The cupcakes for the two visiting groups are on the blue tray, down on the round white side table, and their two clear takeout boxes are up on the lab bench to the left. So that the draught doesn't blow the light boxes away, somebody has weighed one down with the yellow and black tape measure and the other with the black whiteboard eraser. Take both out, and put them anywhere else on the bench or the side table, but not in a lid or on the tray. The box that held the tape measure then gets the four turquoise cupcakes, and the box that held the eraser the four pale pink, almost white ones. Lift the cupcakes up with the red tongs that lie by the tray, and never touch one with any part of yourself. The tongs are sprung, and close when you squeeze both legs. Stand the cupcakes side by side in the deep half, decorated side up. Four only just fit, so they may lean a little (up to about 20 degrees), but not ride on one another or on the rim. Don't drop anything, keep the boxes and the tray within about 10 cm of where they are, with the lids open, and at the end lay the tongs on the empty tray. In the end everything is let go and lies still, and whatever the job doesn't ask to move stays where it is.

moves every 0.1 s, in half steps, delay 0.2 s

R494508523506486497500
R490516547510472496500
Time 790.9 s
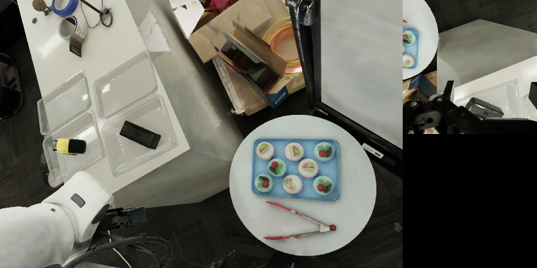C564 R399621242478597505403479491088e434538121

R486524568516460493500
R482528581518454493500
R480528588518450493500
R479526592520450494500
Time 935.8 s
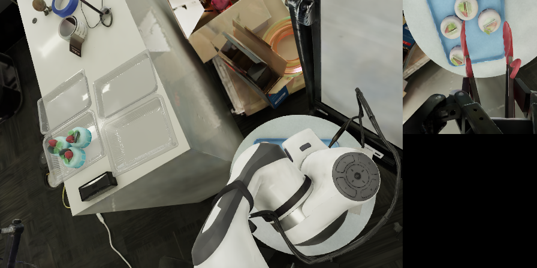C564 R483696262470595509469499405055e457551184

R555570493
R548560497
R545558503
R541550510501498501500
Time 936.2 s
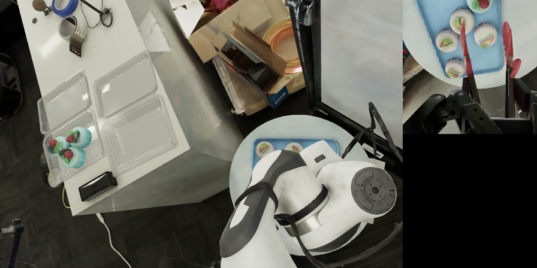C564 R489704257470595509469499405055e462555187

R538544516
R537538520
R534534520
R531530523
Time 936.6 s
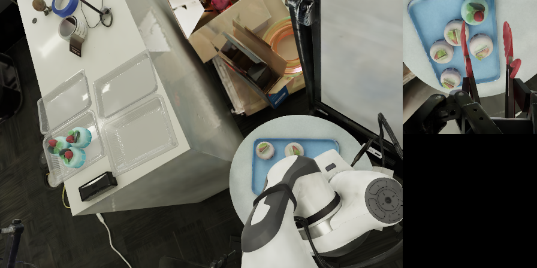C564 R493710253470595508469498405055e466558189

R528526523
R527526524
R525524523
R527524521
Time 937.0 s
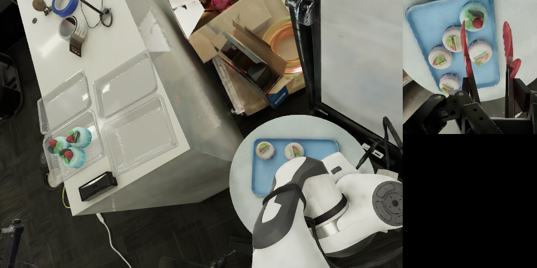C564 R495713252470595508470498405055e468560190

R525522523
R523518525
R520514528
R517512528
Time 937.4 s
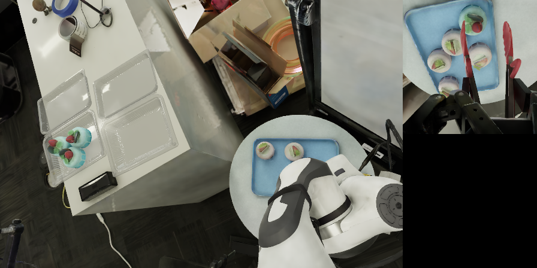C564 R497715251470595508470498405055e469561190

R516510530
R514508525
R508508517
R503504508
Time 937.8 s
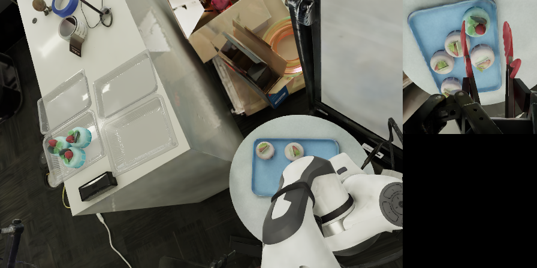C564 R498716254470595509470500405055e470563191

R497500503
R494496500
R493494499
R494494497
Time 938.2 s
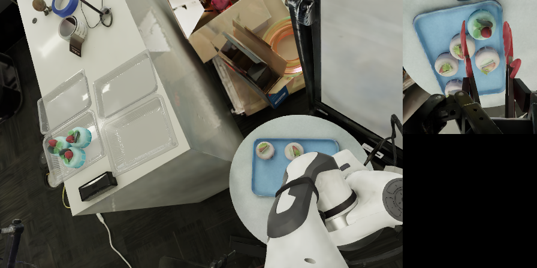C564 R500717255470595509470500405055e470564193

R496494496
R497494497
R497494497
R499494499
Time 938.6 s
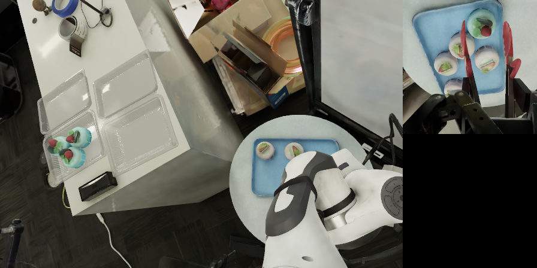C564 R499717255470595509470499405055e470564193

R499494499
R499494499
R499494499
R499496499
hold
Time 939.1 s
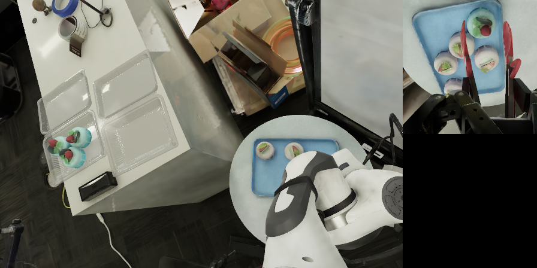C564 R499716255470595509470499405055e470564193

R499500496
R499502496
R499502496
R499502496
R499500496
hold
